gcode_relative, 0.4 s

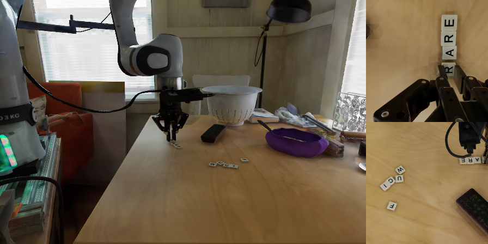R 453 72 18, 0 0 -100, -100 -1 0, 17. Camera 165 -665 291, 40 88 -26, 91 -42 -1

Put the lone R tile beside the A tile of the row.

G91 G1 X0.2 Y-0.1 Z0.3 A0.0 B0.0 C0.0 S0.4
